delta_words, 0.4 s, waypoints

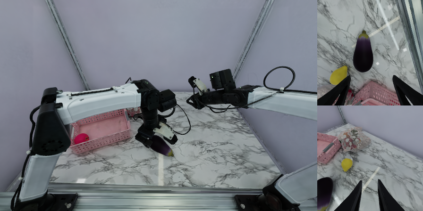R 169 371 481, -50 60 63, 78 0 62, 30. L -17 450 308, 7 100 0, -50 3 -86, 92. Camera 574, 1 65 76, 100 -2 0

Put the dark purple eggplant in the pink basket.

R right 0 tipaway 0 close 1 L right 21 up 6 away 8 tipaway 4 cw 3 tipright 2 open 1
